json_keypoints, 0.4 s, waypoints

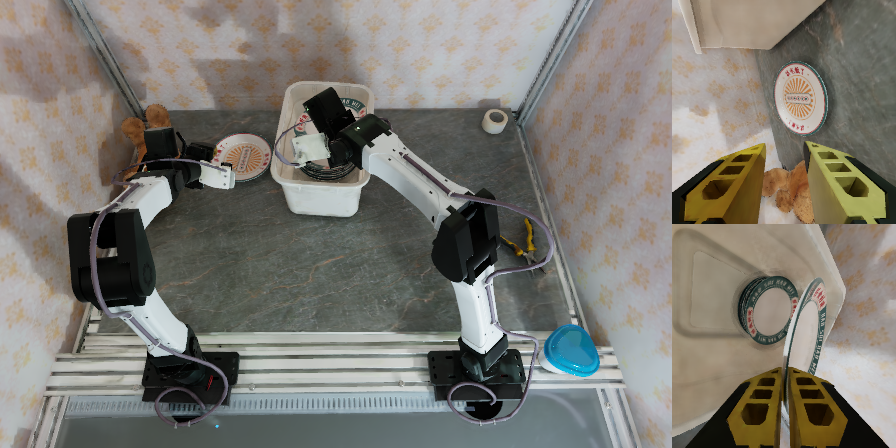R 457 -7 231, 69 8 -72, 68 26 68, 5. L 472 294 145, 74 -28 -61, -59 17 -79, 37. Camera -170 -5 946, 50 0 -87, -1 -100 0
{"right": {"points": [374.6, -16.9, 317.5, 448.7, -10.1, 222.6, 465.7, -3.7, 239.6]}, "left": {"points": [382.6, 327.9, 217.7, 454.9, 298.7, 122.1, 488.2, 289.0, 167.1]}}

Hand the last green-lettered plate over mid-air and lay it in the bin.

{"right": {"points": [377.5, -11.3, 340.5, 458.4, 3.6, 252.5, 471.5, 6.4, 267.3]}, "left": {"points": [385.2, 326.6, 172.2, 449.8, 304.6, 69.6, 486.5, 293.6, 110.3]}}
